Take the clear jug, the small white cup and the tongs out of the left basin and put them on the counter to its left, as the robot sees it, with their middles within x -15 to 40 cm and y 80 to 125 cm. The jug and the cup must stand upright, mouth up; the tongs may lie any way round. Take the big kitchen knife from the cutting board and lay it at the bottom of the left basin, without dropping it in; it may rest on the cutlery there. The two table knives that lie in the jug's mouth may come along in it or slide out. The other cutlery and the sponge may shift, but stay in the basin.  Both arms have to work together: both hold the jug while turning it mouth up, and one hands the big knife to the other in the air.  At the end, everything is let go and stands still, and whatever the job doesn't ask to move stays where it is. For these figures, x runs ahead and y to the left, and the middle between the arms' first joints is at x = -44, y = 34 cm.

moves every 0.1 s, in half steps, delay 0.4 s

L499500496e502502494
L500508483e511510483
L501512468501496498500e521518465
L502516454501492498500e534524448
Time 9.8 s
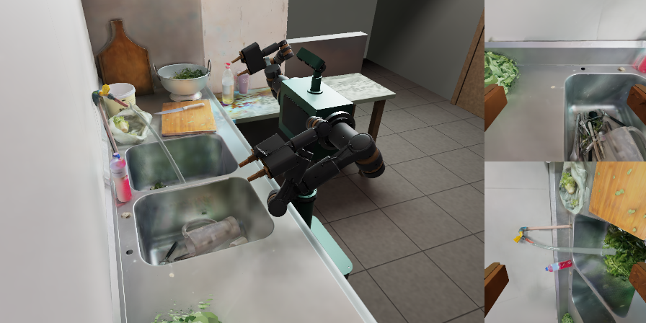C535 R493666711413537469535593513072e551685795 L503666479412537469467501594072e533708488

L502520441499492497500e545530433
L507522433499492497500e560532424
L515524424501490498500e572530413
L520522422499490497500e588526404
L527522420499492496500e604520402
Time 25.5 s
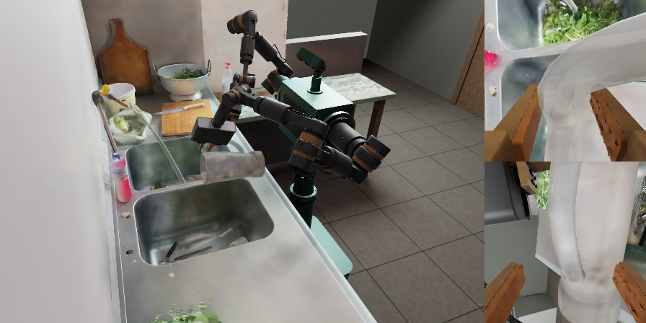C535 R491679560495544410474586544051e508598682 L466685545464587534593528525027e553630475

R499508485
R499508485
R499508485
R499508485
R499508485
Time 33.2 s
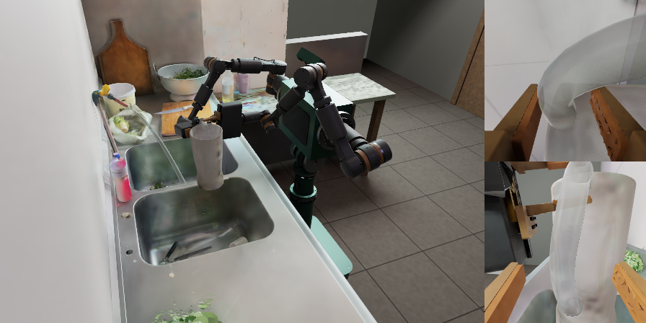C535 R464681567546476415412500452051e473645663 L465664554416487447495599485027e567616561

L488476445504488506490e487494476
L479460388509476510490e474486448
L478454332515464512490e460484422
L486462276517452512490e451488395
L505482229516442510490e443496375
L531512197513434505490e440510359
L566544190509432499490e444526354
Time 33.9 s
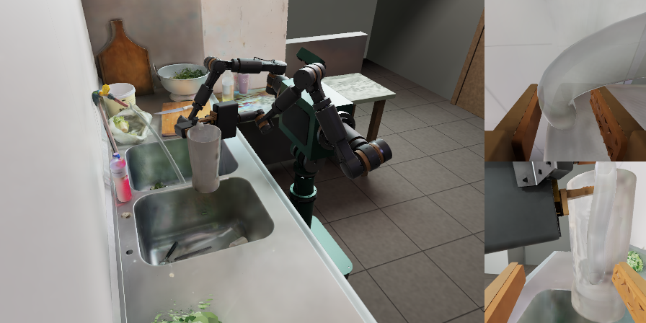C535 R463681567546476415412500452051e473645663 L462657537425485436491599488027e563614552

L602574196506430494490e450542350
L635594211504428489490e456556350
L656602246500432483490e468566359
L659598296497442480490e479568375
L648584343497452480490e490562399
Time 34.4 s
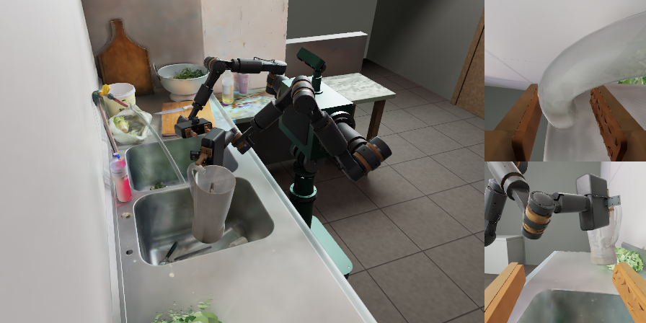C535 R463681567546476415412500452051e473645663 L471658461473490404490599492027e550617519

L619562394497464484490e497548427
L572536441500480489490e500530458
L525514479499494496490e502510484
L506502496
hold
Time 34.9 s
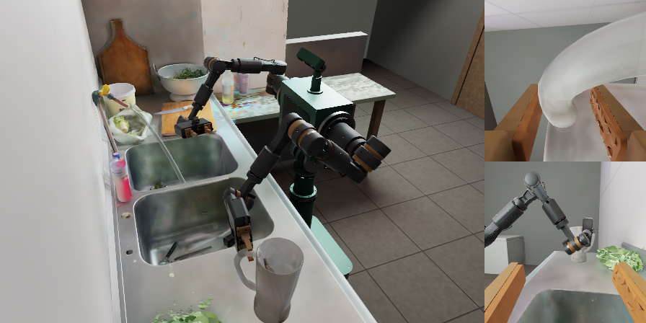C535 R463681567546476415412500452051e473645663 L510680405525488404510599490027e543632487

hold
hold
hold
L500510500
L499518502
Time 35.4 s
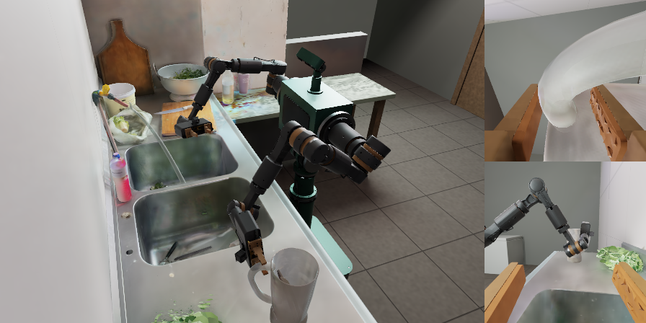C535 R463681567546476415412500452051e473645663 L516684401530486406514599490027e543635482

L499522502
L500520500
L500516500
L500512500
L500506500500498500533
L500502500500498500533
L500500500499500502528
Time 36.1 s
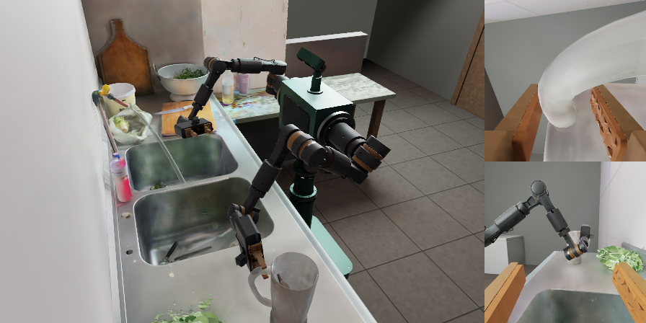C535 R463681567546476415412500452051e473645663 L516688400530486406514599490027e541638482

L500502500499500502516
L500502500500500500505
hold
hold
hold
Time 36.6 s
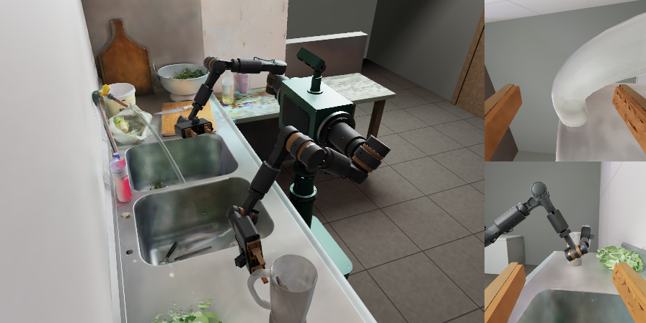C535 R463681567546476415412500452051e473645663 L516688400531486406514598490057e541639482

L496500511
L492502523
L490502528
L494500517
L495494515
L493488519
L492486521
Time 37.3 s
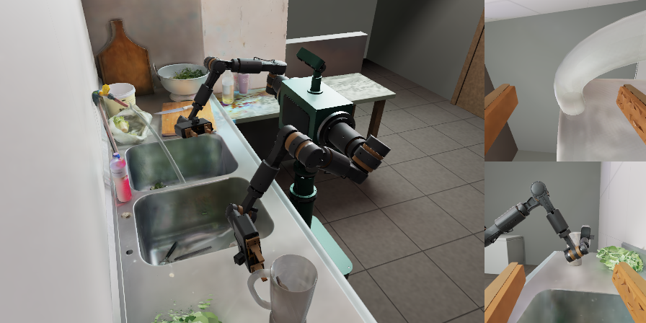C535 R463681567546476415412500452051e473645663 L515688403531486406514598490059e540639483

L493484519
L493480519
L493478519
L497488509
L497488509500500500508
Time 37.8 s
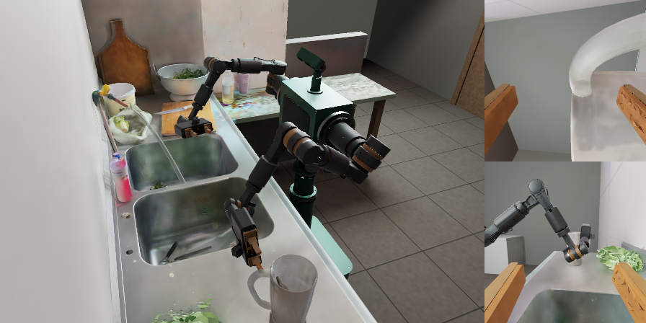C535 R463681567546476415412500452051e473645663 L513686408531486406514598490059e540637486

L495482515500500500508
L494476517
L497486509
L499496504
hold
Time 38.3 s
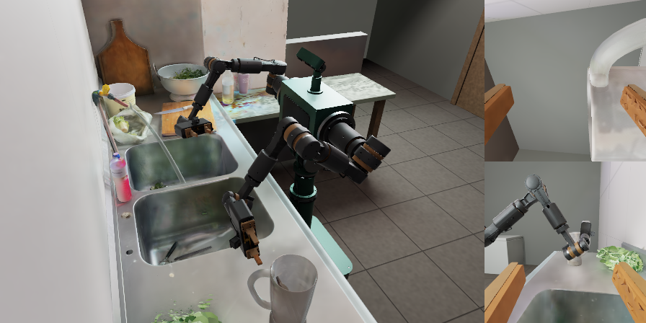C535 R463681567546476415412500452051e473645663 L512682412531486406514598490065e540635489

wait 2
L494510504504502506500e500500500
L481540517515502518500e497506501
L463580538528502534500e493514502
L443616562540500548500e489522502
L431636592550496556500e486528503
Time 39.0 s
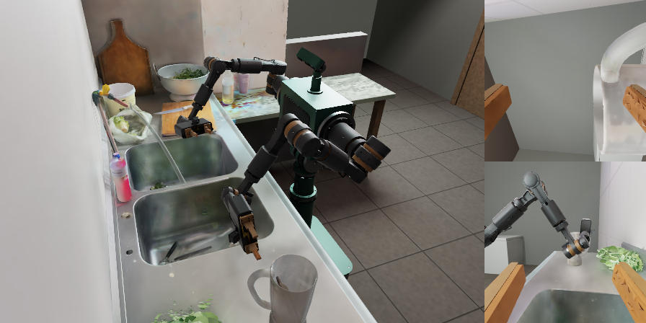C535 R463681567546476415412500452051e473645663 L511680414531486406513599490067e540633490

L418650626561492560500e486530503
L414648656568486559500e487530502
L414632677569482555500e487532502
L421602682566480547500e490528498
L432574669561480537500e492524499
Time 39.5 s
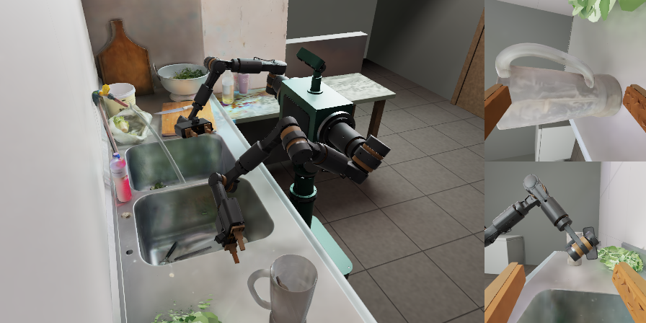C535 R463681567546476415412500452051e473645663 L500703428529526408478595520067e539637491

L450544631546484525500e494518500
L474520578525490513500e496512499
L492506527509496505500e498506499
L499500504
hold
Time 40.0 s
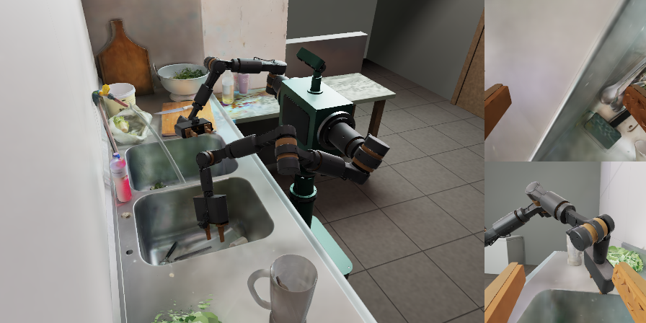C535 R463681567546476415412500452051e473645663 L477736476513587452431543558067e536644491

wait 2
L502536518509500499500e493520495
L515624571529500496500e483564481
L541710634551498493500e479614469
L575748680567494490500e485648460
L595722690568486489500e498654463
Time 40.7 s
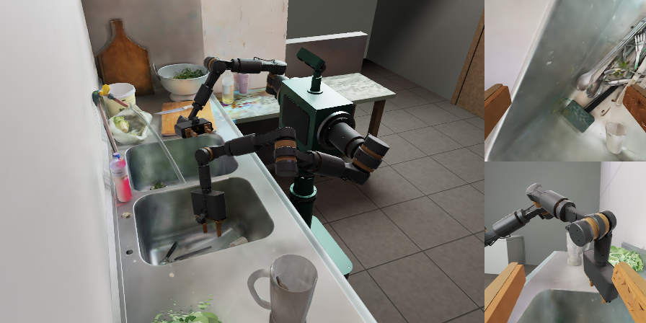C535 R463681567546476415412500452051e473645663 L475739484511591460428534560067e535648490

L595670671558480487500e508638473
L566596607535486491500e510586484
L532538541514494497500e506536494
L506506506
hold
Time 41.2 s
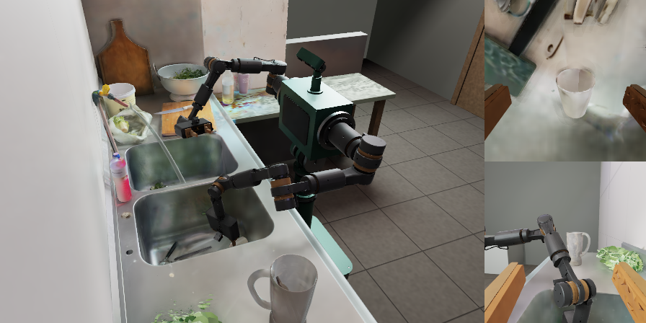C535 R463681567546476415412500452051e473645663 L489791524516598512424505565067e532676483

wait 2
L502512501501502498500
L502522501
L503526503501502498500
L505526504
L505522504500502500500
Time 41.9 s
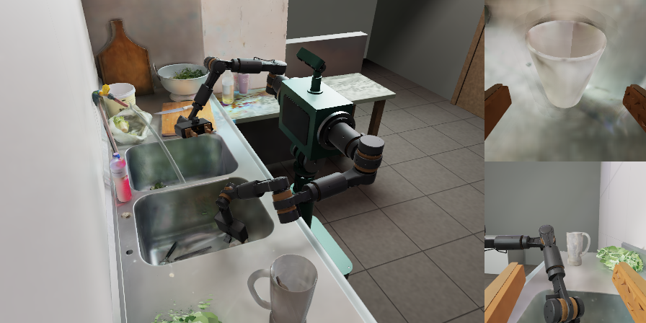C535 R463681567546476415412500452051e473645663 L496799534518595524421500562067e534686481

L503520503
L503520503
L505520504
L504518506
L504516506
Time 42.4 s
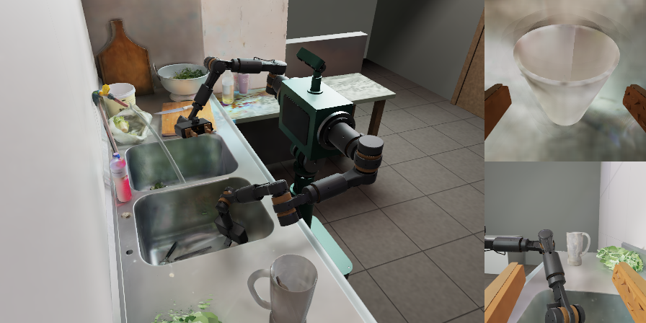C535 R463681567546476415412500452051e473645663 L496805535519595524422500562067e533691483

L505516504
L505518504
L503512503501502498477
L501504503501502498477
L500500500500500500486
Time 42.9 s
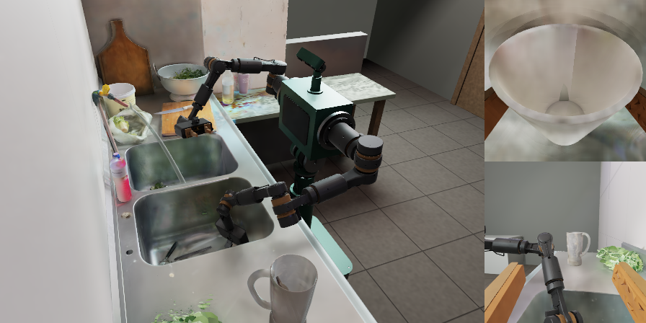C535 R463681567546476415412500452051e473645663 L497810536519595524422500563067e533694485

L500500500500500500491
L500500500500500500491
L500500500500500500491
L500488500
L500476500
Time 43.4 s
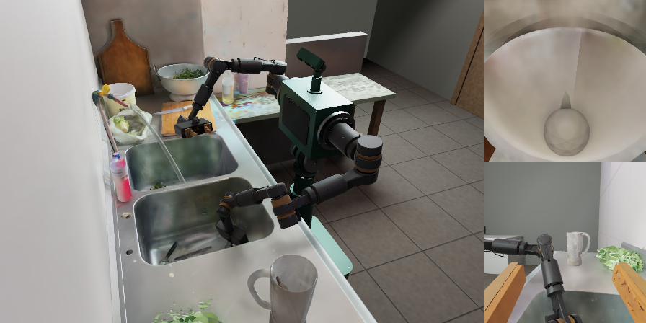C535 R463681567546476415412500452051e473645663 L497812536520595524423501563054e533696486

L500472500
L498476499
L498476499
L498474499
L498472499
L500478500
L500490500
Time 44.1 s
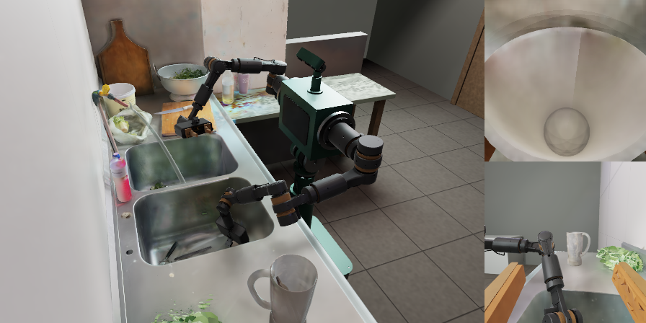C535 R463681567546476415412500452051e473645663 L497807536520595524423501564054e533692484

hold
hold
hold
L501494498496500499490e495488507
L508480490483498494490e483462530
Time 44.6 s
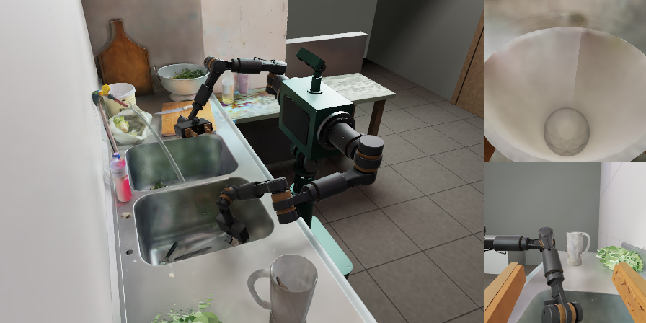C535 R463681567546476415412500452051e473645663 L497802536520595524423501564054e533687483

L512462472468496488490e471430562
L512438449452494487490e468404593
L507410417434486489490e475382621
L498382393423476495490e491376637
L492346369413468507490e511376653
L490316364409460516490e529388655
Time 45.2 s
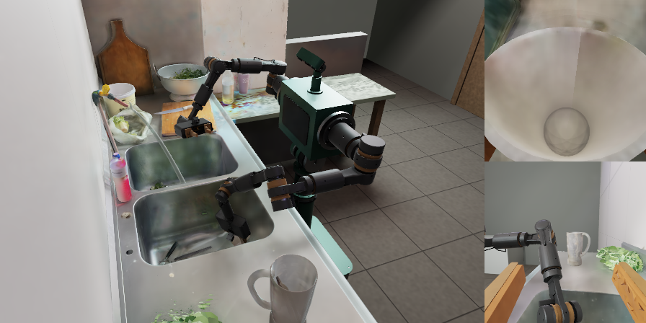C535 R463681567546476415412500452051e473645663 L500796531527596508421517559054e530677493

L493300378415454524490e543414645
L498296399420454533490e550434633
L506316425434458536490e550456609
L509354452450466531490e540474583
L506414477472482518490e523488547
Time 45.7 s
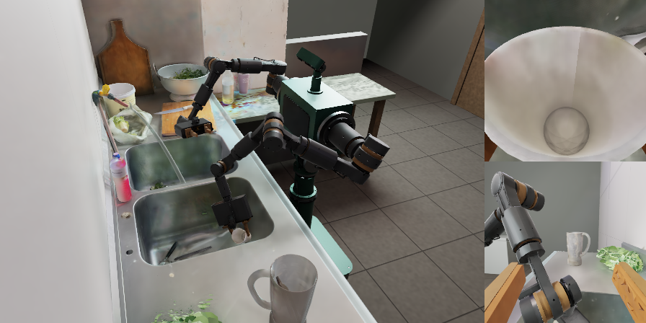C535 R463681567546476415412500452051e473645663 L502757500534579448409542505054e531648528

L503466492489494507490e510496519
L499492497
hold
hold
hold
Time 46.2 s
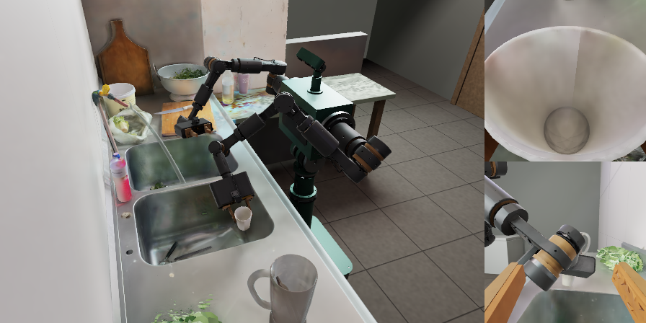C535 R463681567546476415412500452051e473645663 L503722486537558427408513463054e540639551

L522508446491492501490e491504484
L583520335473474505490e469516446
L648530275461464501490e457526420
L644524327472470496490e463528431
L571512432491486497490e484514469
L513502488
L500500500
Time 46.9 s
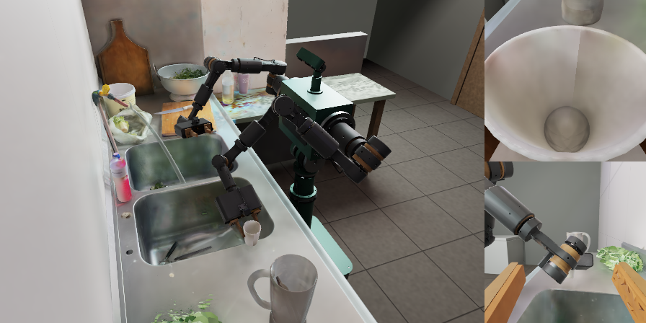C535 R463681567546476415412500452051e473645663 L515723462544548424413503451054e537640546

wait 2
L498512499
L498522499499500497490
L499524502
L499522502
L500518500
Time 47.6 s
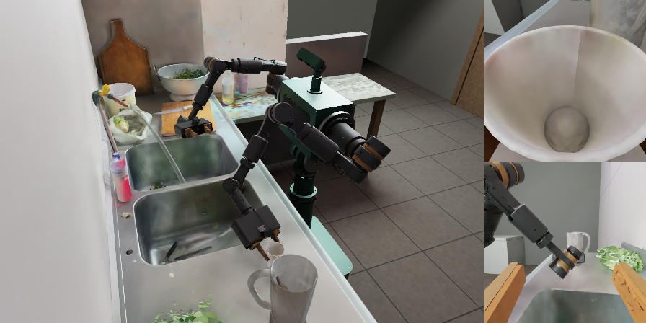C535 R463681567546476415412500452051e473645663 L529726447552541425418500443054e532644538

L500514500
L502506501500502500518
L502502501500502500518
L500500500500500500511
hold
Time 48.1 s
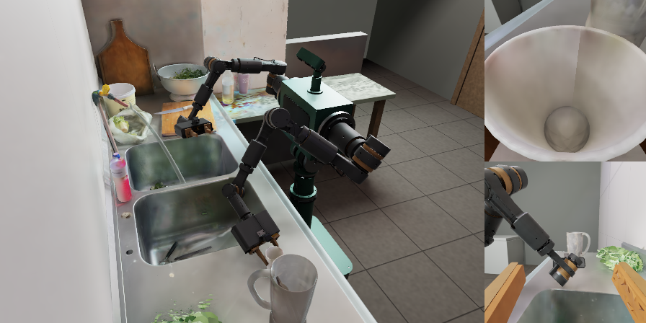C535 R463681567546476415412500452051e473645663 L528731447553540425418501443054e531648537

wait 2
L495492507
L491482514
L488478515
L488478515
L489480513e506482496
